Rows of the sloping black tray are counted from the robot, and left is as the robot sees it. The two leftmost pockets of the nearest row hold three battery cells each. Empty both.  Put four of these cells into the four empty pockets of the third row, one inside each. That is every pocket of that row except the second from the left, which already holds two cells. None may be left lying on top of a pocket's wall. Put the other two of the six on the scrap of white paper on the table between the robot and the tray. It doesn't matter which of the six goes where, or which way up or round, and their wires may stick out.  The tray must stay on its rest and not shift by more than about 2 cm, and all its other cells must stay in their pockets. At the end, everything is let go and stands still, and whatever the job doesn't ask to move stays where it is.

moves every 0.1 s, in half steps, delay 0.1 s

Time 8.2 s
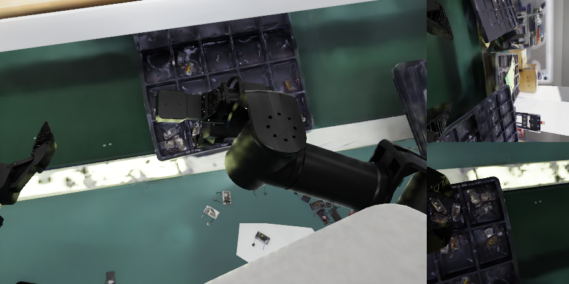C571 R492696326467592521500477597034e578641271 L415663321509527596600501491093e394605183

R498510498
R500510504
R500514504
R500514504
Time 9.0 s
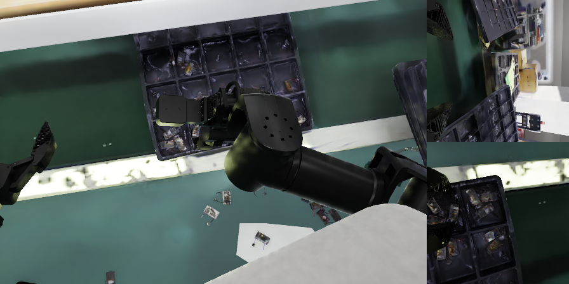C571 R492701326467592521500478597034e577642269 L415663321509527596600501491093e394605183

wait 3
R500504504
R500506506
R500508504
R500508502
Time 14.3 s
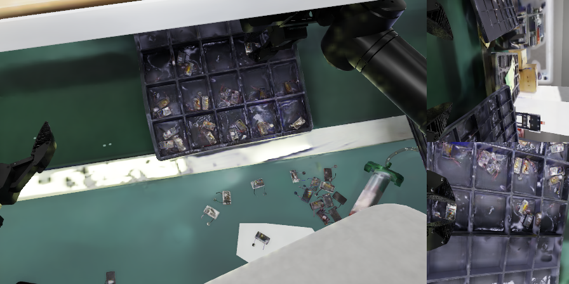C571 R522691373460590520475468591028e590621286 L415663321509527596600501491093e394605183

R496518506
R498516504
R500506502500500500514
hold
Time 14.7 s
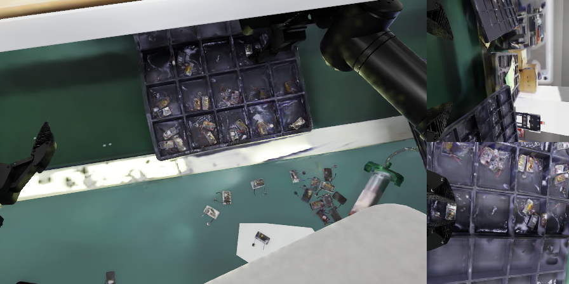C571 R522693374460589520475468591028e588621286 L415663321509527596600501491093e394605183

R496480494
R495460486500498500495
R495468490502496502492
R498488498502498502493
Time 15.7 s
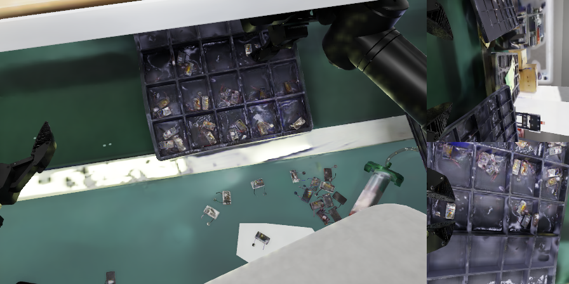C571 R520688372459589520474468591032e591621286 L415663321509527596600501491093e394605183

R465494457498490502500
R467500458498490500487
R461504451496490500487
R452506442498486502490
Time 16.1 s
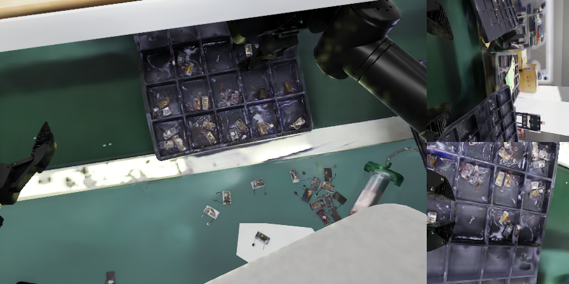C571 R513687364457589516468469589026e592623284 L415663321509527596600501491093e394605183

R450508442498486502500
R450510442496486502500
R450510442496486502500
R450512442498486502500
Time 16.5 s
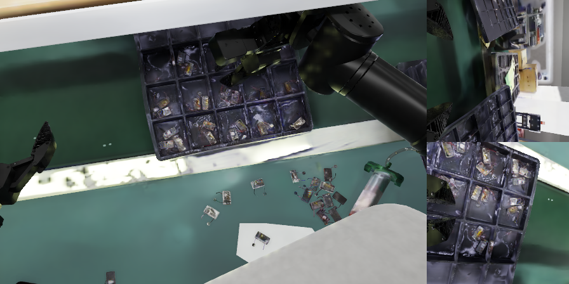C571 R503688353454588510461469587019e591626283 L415663321509527596600501491093e394605183

R448514440498486500500
R448514440496486500500
R448516442496486502500
R450518444498486502500
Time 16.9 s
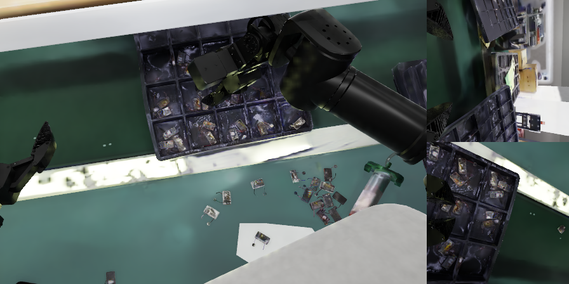C571 R493690342453588504453471583019e588628282 L415663321509527596600501491093e394605183

R454518449498488502500
R454518449498488502500
R457520455498488502500
R465518461498490500500
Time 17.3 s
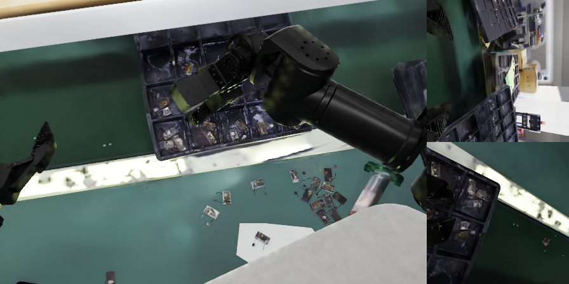C571 R484693332451587499447471579019e584630281 L415663321509527596600501491093e394605183

R474520472498492500500
R479520478498494500500
R483520483498496500500
R485516485500496500500
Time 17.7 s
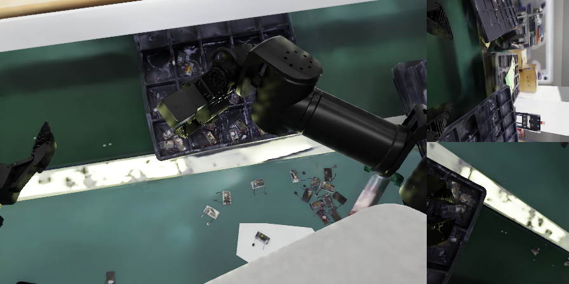C571 R479696327451587495443472577019e580632280 L415663321509527596600501491093e394605183

R493510489
R498512496
R500514502
R500518502
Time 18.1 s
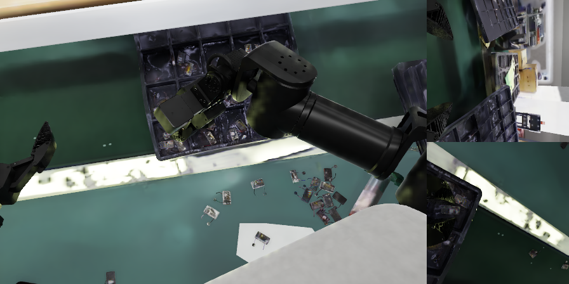C571 R477698325450587495442471576019e579632280 L415663321509527596600501491093e394605183

R500518502
R500518502
R500514502e497490508
R500508500e499490508
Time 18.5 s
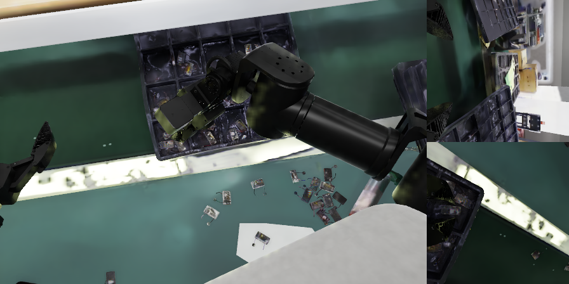C571 R477701325450587494442471576019e578632279 L415663321509527596600501491093e394605183

R504502502
R504502504
R502502502
hold
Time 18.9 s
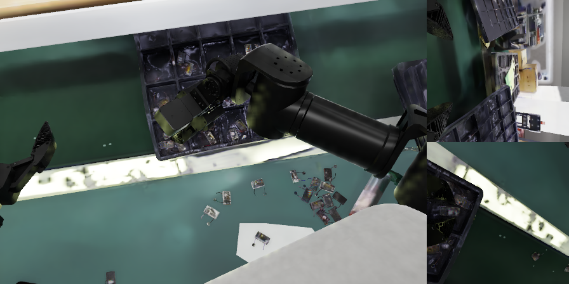C571 R477702325451587494441471576019e578631280 L415663321509527596600501491093e394605183

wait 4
R500506502
R498510504
R496510502
R496508500
R498506500
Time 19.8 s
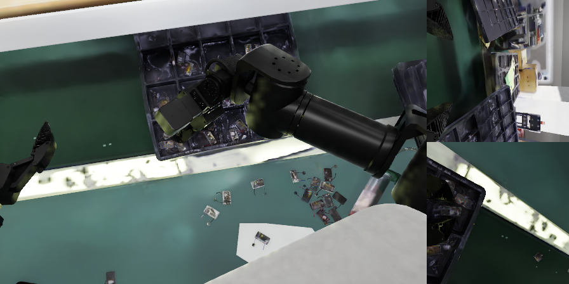C571 R477704326451587495442472576019e577631280 L415663321509527596600501491093e394605183

R498506500
R500500500
R500500500
hold
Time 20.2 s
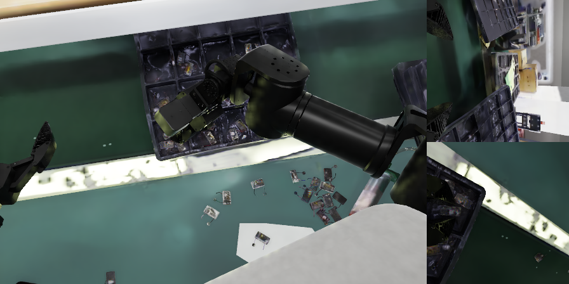C571 R476704326451587495441472576019e577631280 L415663321509527596600501491093e394605183

hold
hold
R500500500500500500491
R500502500500500500491
R500498498500500500493
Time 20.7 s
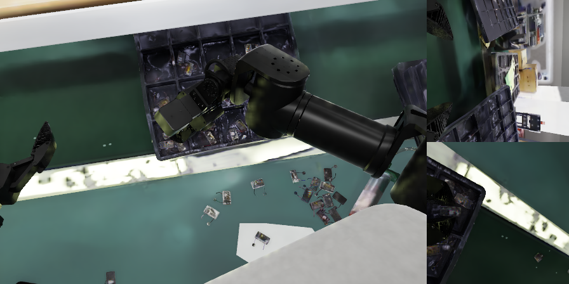C571 R476704326451587494441472576016e577631280 L415663321509527596600501491093e394605183

R502496496500500500495
R505472488500500500495
R507450480500500500495
R501462486500498502504
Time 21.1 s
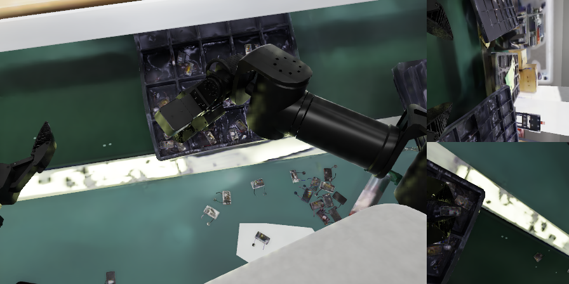C571 R477701325451587495442472576015e579631280 L415663321509527596600501491093e394605183

R498486494
hold
hold
hold
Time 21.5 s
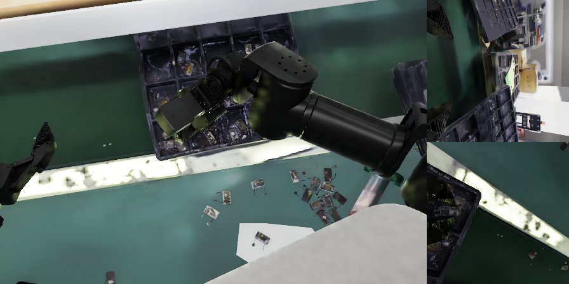C571 R477698324451587495441471576015e581631280 L415663321509527596600501491093e394605183

hold
R521486514500504500500
R542472529500508500500
R555468544502510502500
R553472548502510502500
R547478543502510502500
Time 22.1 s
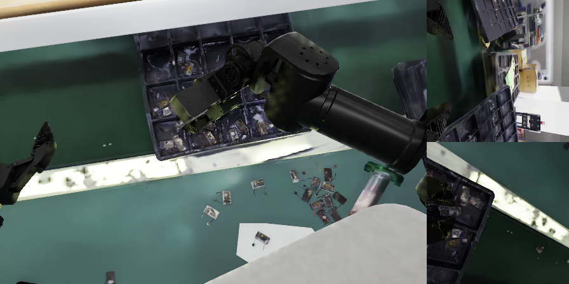C571 R486694330450587497445471579015e587630281 L415663321509527596600501491093e394605183

R547480543502508502500
R551482546502508502500
R557482550502510502500
R536488533502508500500
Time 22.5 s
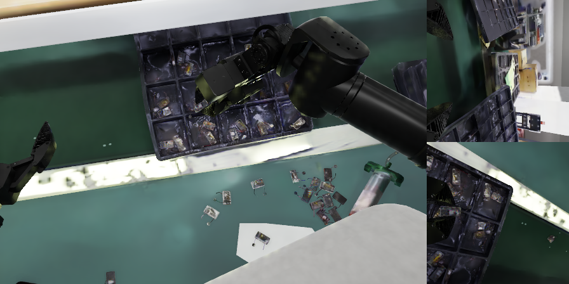C571 R496691338449586501451470582015e593628281 L415663321509527596600501491093e394605183

R536490535502508500500
R543488541500508502500
R558486554500510502500
R537490537502506500500
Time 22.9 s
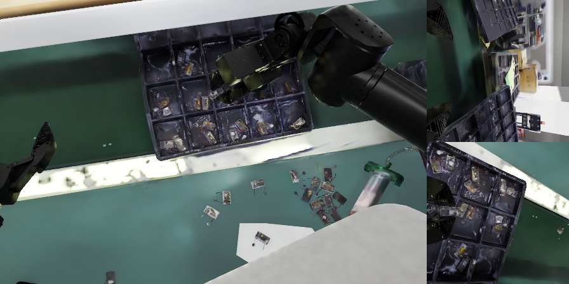C571 R504689345448586504455469584015e597626281 L415663321509527596600501491093e394605183

R534492533502506500500
R543492539502508502500
R560490554502512502500
R537492537502508500500e504500498
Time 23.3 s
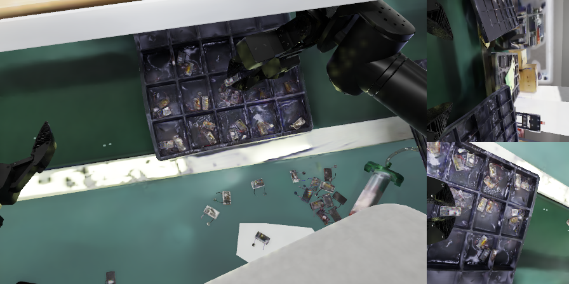C571 R513688352448585507459469586015e600624281 L415663321509527596600501491093e394605183

R533492536502506500500e500500500
R539494539500508502500
R557498550500512502500
R556494554502510502500
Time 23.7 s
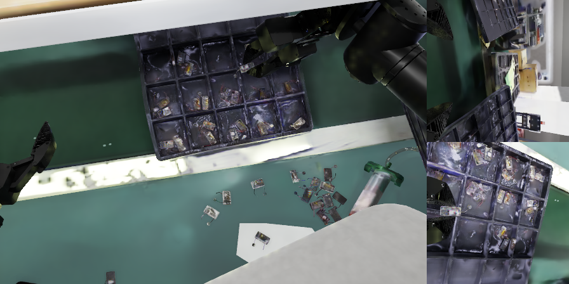C571 R521687360448585510464468588015e601623281 L415663321509527596600501491093e394605183

R556496556502510502500
R547496547502510502500
R545500545502510500500
R543502545500508500500
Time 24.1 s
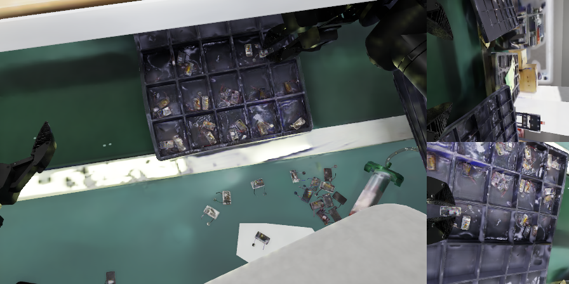C571 R532687369448584514470467590015e601621283 L415663321509527596600501491093e394605183

R532500534500506502500
R518510525502506502500
R510520523
R509516515
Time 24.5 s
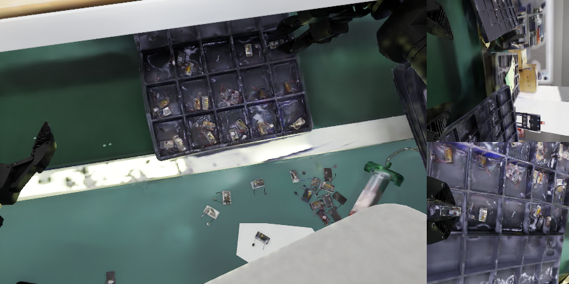C571 R537689375448584516474466590015e598619285 L415663321509527596600501491093e394605183

R503514510
R497518508
R496516504
R500506504500502500514
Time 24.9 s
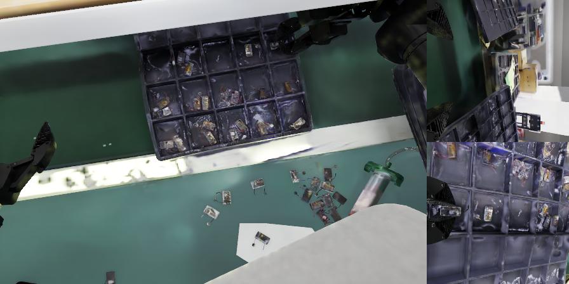C571 R538692377448584516474466591015e595618287 L415663321509527596600501491093e394605183

R498504502500502500505
R500484496
R501464490
R498470494
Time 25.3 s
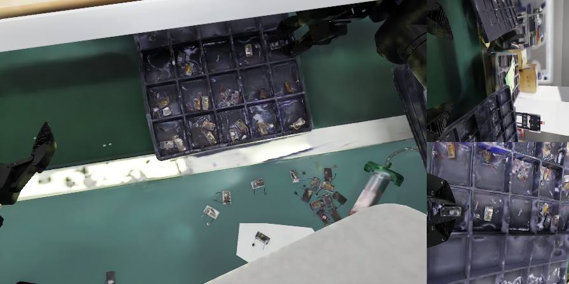C571 R538691377448584517475467591021e595619286 L415663321509527596600501491093e394605183

R496488500
hold
hold
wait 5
R513488485 L528504496488496499460
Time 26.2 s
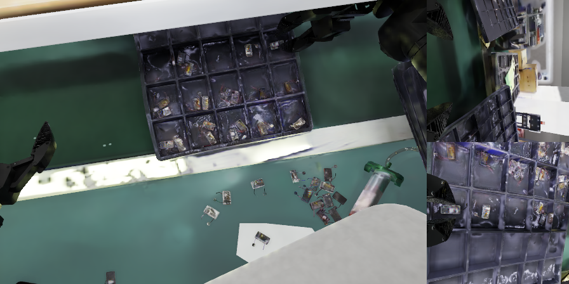C571 R538688376448584517475466591020e599619285 L415663321509527596600501491093e394605184

R524476470 L559506490476492498460
R524478472 L567494493480496499460
R531482464 L567492495482494499460
R540482451 L569502491476490498463
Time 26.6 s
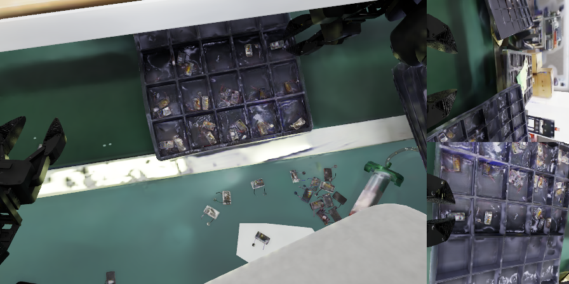C571 R542684371448584517475466591020e607619281 L423665319503541591600499497052e392601187

R539486459 L571498495480496497473
R537490457 L552500496484494499485
R522494472 L536504495488494501494
R532494468 L560500498486492495500
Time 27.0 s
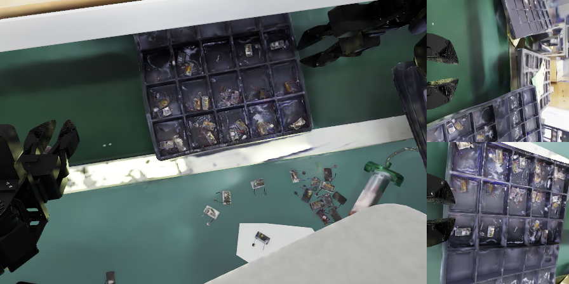C571 R549682363448584516475467591020e618619274 L432666317497554584600499504021e390599197

R529492464 L558496502486490495500
R545492455 L574494507486488493500
R548492449 L574500505482484493500
R539494459 L570500507487488491500
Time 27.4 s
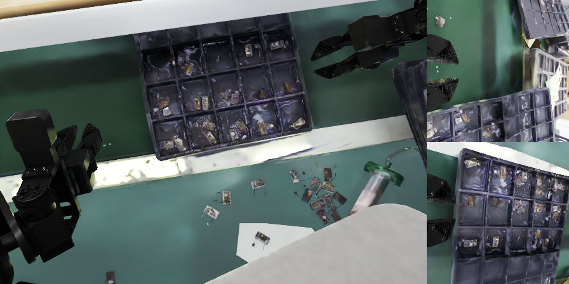C571 R556681355448584516475466591020e626618268 L442668316490564576599499514020e397617201

R517498481 L563504511489486491500
R502498496e500508494 L566514507483478491500
L560512506489486491500
L561512512491486487500
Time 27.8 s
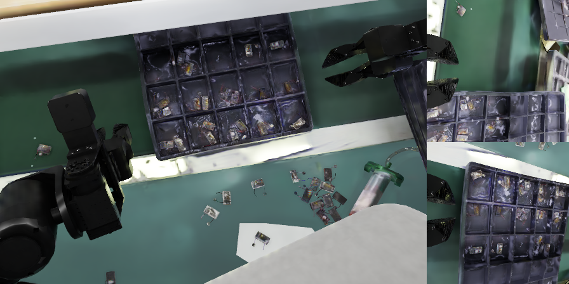C571 R560680352448584517475466591020e630616263 L455670316485573567596495527020e408633213

L559520510485476487500
L554514508489484489500
L541516509490486493500e465418598
L547526509487478489500
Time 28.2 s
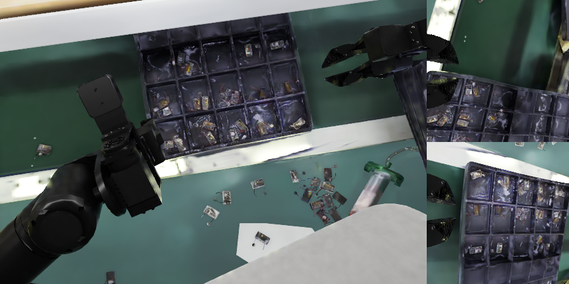C571 R560680352448584517475466591020e630617263 L465673318483579559591489540020e413633227

L555532512485474487500e503404631
L555536516485470485500e530434614
L555534520489474485500
L555534520489476483500
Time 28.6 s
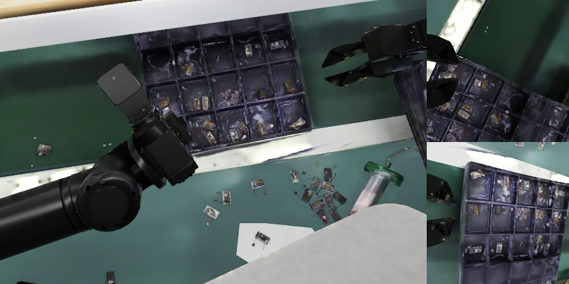C571 R560680352448584517475466591020e630617263 L475679320482587547579484559020e413620247

L553536520489474479500
L551534520490472477500
L551534522490472475500e546508531
L550536524492474475500e542502531
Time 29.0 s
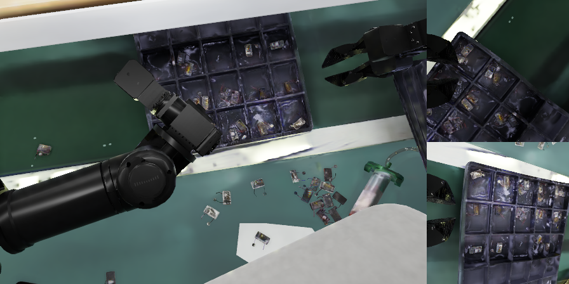C571 R560680352448584517475466591020e630617263 L485686323488592537563479574020e423624253

L540532523493478479500
L535530519493482481500
L529524516493484483500
L517512509497490492500e513490515
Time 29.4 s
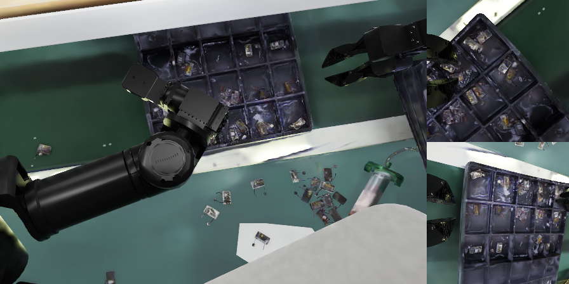C571 R560680352448584517475466591020e630617263 L493693327497595530548475584020e430626257

L513510509498492494500e507484517
L511510511498494494500
L511512509499494492500
L512510507499494492500
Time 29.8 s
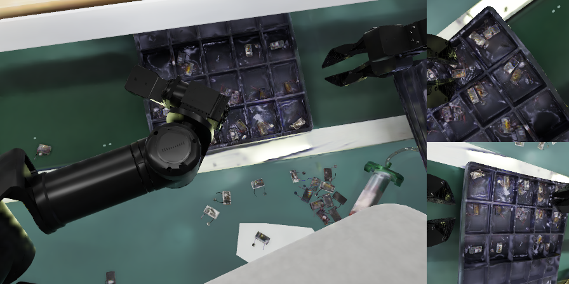C571 R560680352448584517475466591020e630617263 L496696329500596528541474587020e432625259

L512510507498494494500
L512508507498494494500e507492511
L512508507498494494500e505488510
L505506508500496496500
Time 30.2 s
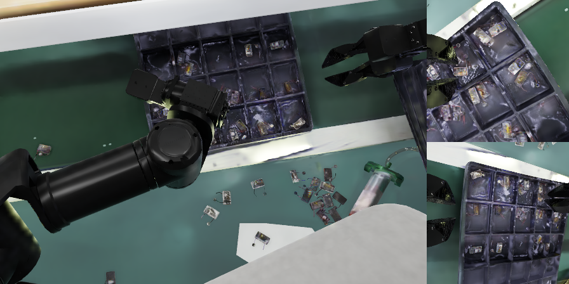C571 R560680352448584517475466591020e630617263 L498698330504596527536474590020e434626259

L504504504
hold
L504498502
L504498502
